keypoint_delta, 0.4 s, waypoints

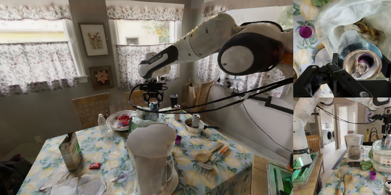R 28 356 752, 2 100 0, -97 2 23, 67. Camera 663, -2 36 93, 100 7 0

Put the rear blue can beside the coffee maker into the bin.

R496573509493502501500500494
